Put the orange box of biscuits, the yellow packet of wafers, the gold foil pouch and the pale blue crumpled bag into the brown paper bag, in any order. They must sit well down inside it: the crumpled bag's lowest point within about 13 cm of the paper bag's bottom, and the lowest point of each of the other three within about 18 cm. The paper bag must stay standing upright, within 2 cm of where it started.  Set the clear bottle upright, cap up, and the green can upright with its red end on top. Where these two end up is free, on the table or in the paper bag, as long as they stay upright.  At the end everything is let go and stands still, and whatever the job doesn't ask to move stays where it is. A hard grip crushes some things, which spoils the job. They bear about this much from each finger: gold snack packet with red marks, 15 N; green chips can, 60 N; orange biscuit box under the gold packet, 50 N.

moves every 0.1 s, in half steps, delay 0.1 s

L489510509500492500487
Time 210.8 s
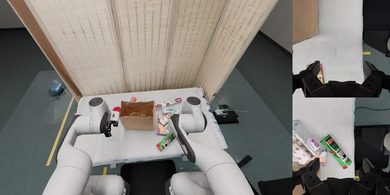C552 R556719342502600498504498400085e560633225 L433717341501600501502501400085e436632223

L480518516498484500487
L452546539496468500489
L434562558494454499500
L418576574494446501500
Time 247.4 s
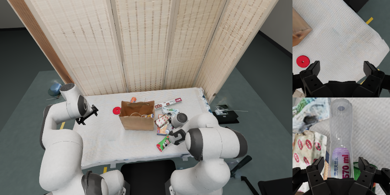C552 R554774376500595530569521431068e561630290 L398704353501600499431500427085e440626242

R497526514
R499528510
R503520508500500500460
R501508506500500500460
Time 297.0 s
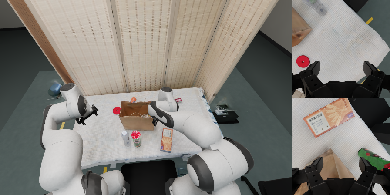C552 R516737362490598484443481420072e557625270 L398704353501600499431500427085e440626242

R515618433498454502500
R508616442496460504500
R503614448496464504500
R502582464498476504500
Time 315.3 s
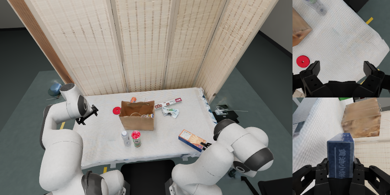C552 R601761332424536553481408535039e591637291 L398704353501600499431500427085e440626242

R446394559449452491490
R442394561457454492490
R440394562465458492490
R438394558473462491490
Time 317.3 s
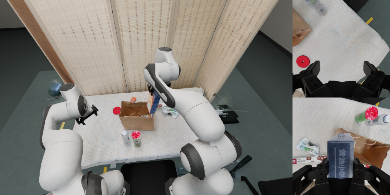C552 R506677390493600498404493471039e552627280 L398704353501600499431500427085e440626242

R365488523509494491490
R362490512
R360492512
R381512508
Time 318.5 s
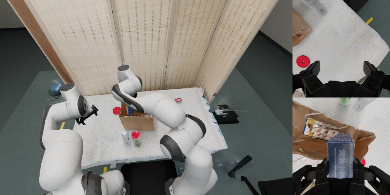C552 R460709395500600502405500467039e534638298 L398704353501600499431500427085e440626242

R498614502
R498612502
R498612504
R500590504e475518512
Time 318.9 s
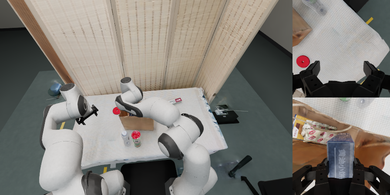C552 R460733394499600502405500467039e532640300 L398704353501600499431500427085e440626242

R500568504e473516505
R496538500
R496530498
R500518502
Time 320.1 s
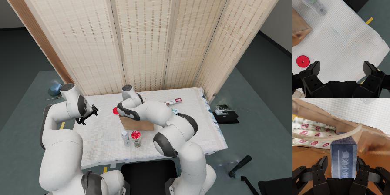C552 R460748395499600503405500467059e528643303 L398704353501600499431500427085e440626242

R500502500500500500505
hold
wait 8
R500482500
R500466500
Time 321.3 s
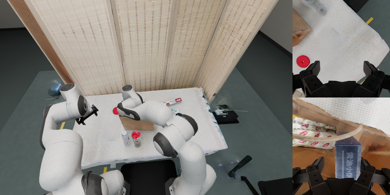C552 R460748395499600503405500468068e528643302 L398704353501600499431500427085e440626242

R502436498
R502420498
R502398498
R502386498
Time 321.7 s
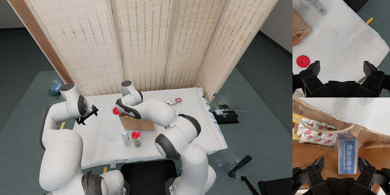C552 R460732395499600503405500467068e531640299 L398704353501600499431500427085e440626242

R502410498
R502444498
R500488500
Re490502497
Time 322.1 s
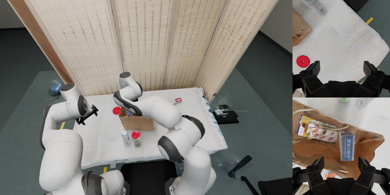C552 R460719395499600503405500467068e532638297 L398704353501600499431500427085e440626242

Re490502497
hold
hold
hold
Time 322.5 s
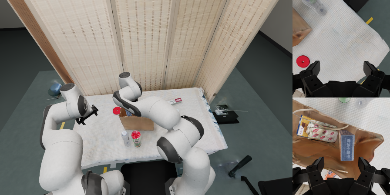C552 R460719395499600503405500467068e531638296 L398704353501600499431500427085e440626242

hold
hold
hold
hold
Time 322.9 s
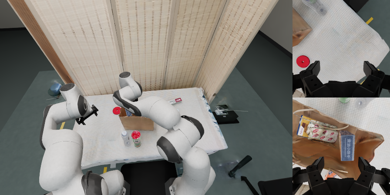C552 R460719395499600503405500467068e533637295 L398704353501600499431500427085e440626242

hold
R516498502501506506510
R530496501505512513510
R570494499509526529507
R599492494514536542500
R627496495513542554500
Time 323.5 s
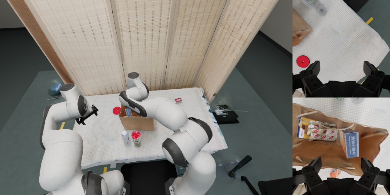C552 R469717396487599508402489481078e539633290 L398704353501600499431500427085e440626242

R631500495508544557500
R626510502500544558500
R624514506496544558500
R621524514488542557500
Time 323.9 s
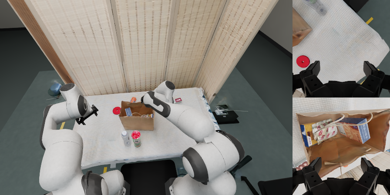C552 R497717397454586521414451513078e555626276 L398704353501600499431500427085e440626242

R623532518483542555500
R616546526475538552500
R611554531471534547500
R603566538464530541500
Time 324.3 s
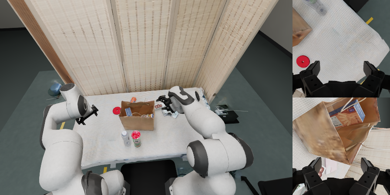C552 R523725400432568527447429546078e559627280 L398704353501600499431500427085e440626242

R598572544460528536500
R588582547455526530500
R582588548453524526500
R575594554452522519500
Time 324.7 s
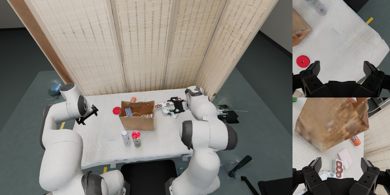C552 R544742408422558523477439575078e558636302 L398704353501600499431500427085e440626242

R571596555450520517500
R563594554453518511500
R557590552455516510500
R538560540467512507500
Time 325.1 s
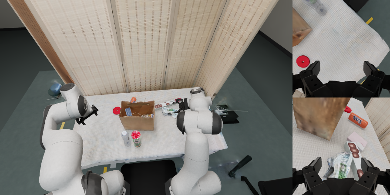C552 R558763418419557514495468595078e561654324 L398704353501600499431500427085e440626242

R524536526480506504500
R511510511492504501500
R502500502
R500498498
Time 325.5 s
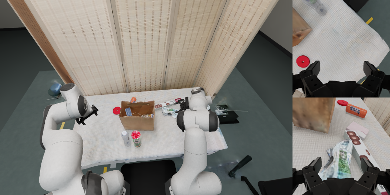C552 R563770422418556510499481598078e564664331 L398704353501600499431500427085e440626242

hold
hold
hold
hold
hold
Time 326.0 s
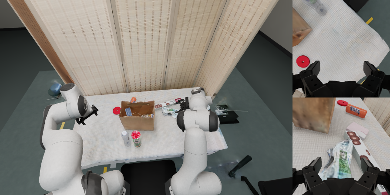C552 R563770422418556511500481598078e564664331 L398704353501600499431500427085e440626242

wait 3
R490514501502500504500
R478526504501500510500
R461552506502500518500
R453566509504500524500
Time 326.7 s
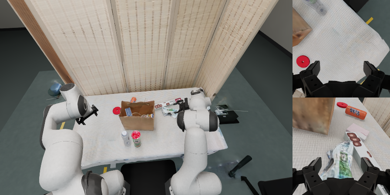C552 R559773422415552511501480598078e565667332 L398704353501600499431500427085e440626242

R461560510504500519500
R471546509503500510500
R479526508
R479526508500500504500
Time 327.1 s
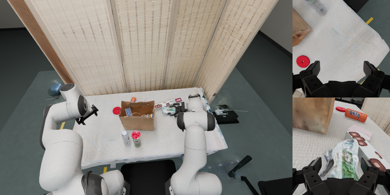C552 R551785423410542512503478598078e567676337 L398704353501600499431500427085e440626242

R490522503500500502460
R498508504500500502460
R504496502500500500460
R502496502500500500460
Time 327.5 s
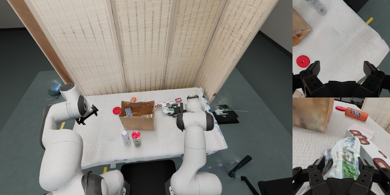C552 R549788424410541512504478598061e567679338 L398704353501600499431500427085e440626242

R498502498500500500460
R498502498500500500460
R498502498500500500460
R500502500500500500460
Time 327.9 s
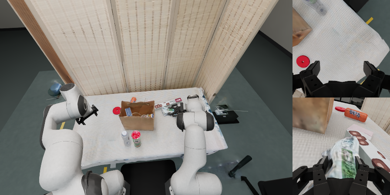C552 R549787424410541512504478598052e567678338 L398704353501600499431500427085e440626242

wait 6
R500478500
R500456500
R500436500
R500434498
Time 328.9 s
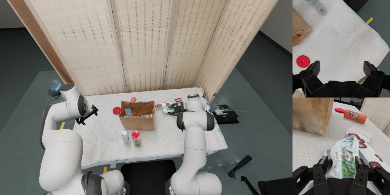C552 R549781424410541513504478597052e566675336 L398704353501600499431500427085e440626242

R500464496
R498490496
hold
hold
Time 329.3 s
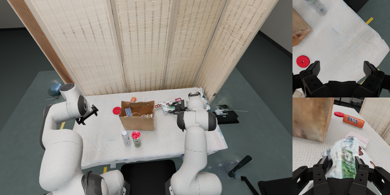C552 R550777424410541512504478598052e566671335 L398704353501600499431500427085e440626242

R500492502
R500492500
R500494500
hold
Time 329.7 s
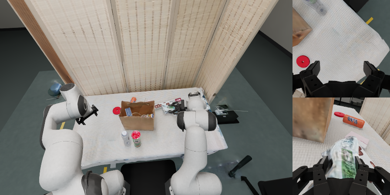C552 R549777424410541513504478598052e566671335 L398704353501600499431500427085e440626242

hold
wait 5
R498478500
R498456500504498498490
R482408498522494496490
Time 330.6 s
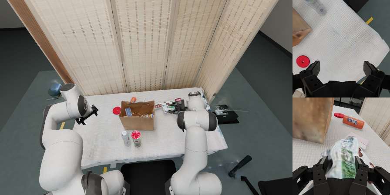C552 R549774424410541512503478597052e566668333 L398704353501600499431500427085e440626242

R468380495537492494490
R457362490545490490490
R455362487549490489490
R455368486552488483490
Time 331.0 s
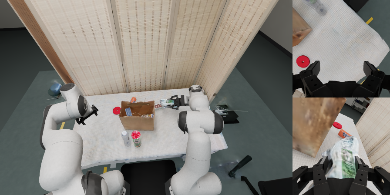C552 R541744423411541518493447585051e562650319 L398704353501600499431500427085e440626242

R452370481555486477490
R442372472558480466490
R439374466560478458490
R436392453562472444490
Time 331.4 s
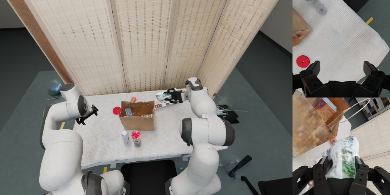C552 R532719420416549524472423558051e559635300 L398704353501600499431500427085e440626242

R433406443561466434490
R434440435550460423490
R438466434540458418490
R446498434526460416490
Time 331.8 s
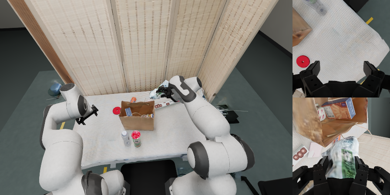C552 R517701408440574530425435510051e560626275 L398704353501600499431500427085e440626242

R446508436518462419490
R424510454510472443490
R402502476504484464490
R394512497499492486490
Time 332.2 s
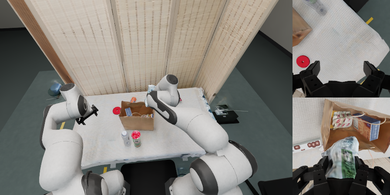C552 R499701395475592529404481480051e557625268 L398704353501600499431500427085e440626242

R401524510499500494490
R437566510
R469596507
R496620504
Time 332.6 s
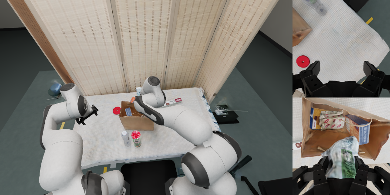C552 R485709396478593528404483480051e552626275 L398704353501600499431500427085e440626242

R498620504
R496618502
R498618502
R498598504
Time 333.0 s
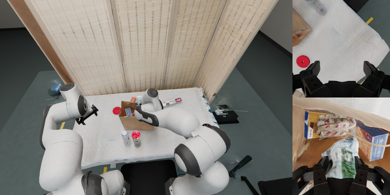C552 R485734396478593528403484480051e547629284 L398704353501600499431500427085e440626242

R498578504
R498548504
R500538502
R500520502
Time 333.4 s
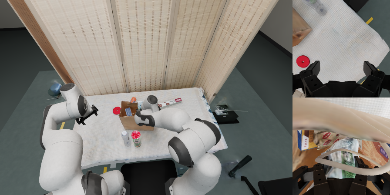C552 R485749396478593528403483480051e543632291 L398704353501600499431500427085e440626242

R500506502
hold
hold
hold
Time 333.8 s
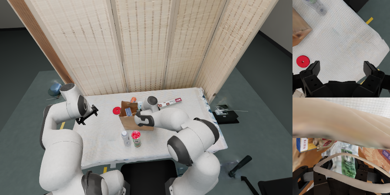C552 R484750396478593529404483480051e542633292 L398704353501600499431500427085e440626242

hold
R500502500500500500520
R500502500500500500520
R500502500500500500520
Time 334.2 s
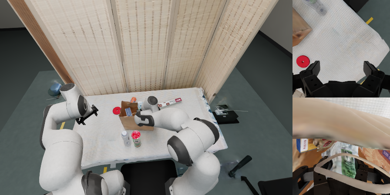C552 R485751396478593528404483480054e542633292 L398704353501600499431500427085e440626242

R500500500500500500513
R500500500500500500505
hold
hold
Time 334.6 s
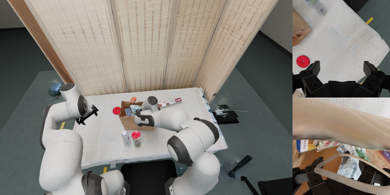C552 R485751396478593528404483480070e542633292 L398704353501600499431500427085e440626242

hold
hold
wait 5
R500484500
R500468500
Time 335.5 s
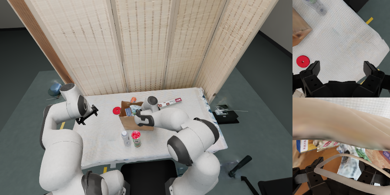C552 R485750396478593529404483480070e543632292 L398704353501600499431500427085e440626242

R500442498
R502430498
R502404498
R502386498
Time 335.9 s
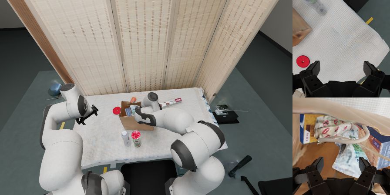C552 R484738397477593529404483480070e546630286 L398704353501600499431500427085e440626242

R502378496
R502386496
R502426500
R502454500
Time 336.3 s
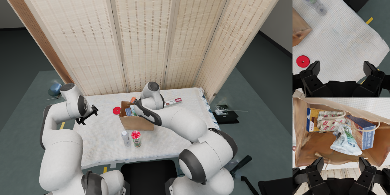C552 R484712396477593529404482479070e551627277 L398704353501600499431500427085e440626242

R504486500
R504496498
hold
hold
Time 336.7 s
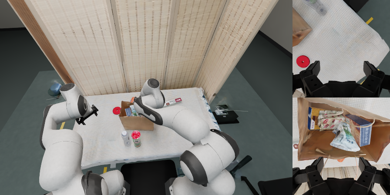C552 R484711397477593528404483480070e551626276 L398704353501600499431500427085e440626242

hold
hold
hold
hold
hold
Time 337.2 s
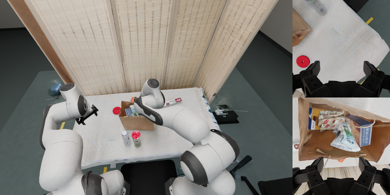C552 R484711396478593528404483480070e551626276 L398704353501600499431500427085e440626242

hold
hold
hold
hold
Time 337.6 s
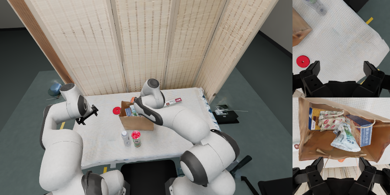C552 R484711396478593528404483480070e551626276 L398704353501600499431500427085e440626242

hold
hold
hold
hold
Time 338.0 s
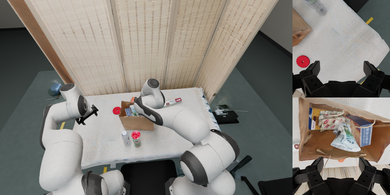C552 R484711396478593528404483480070e551626276 L398704353501600499431500427085e440626242

hold
hold
hold
hold
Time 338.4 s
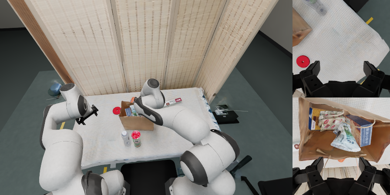C552 R484711396478593528404483480070e551626276 L398704353501600499431500427085e440626242

done
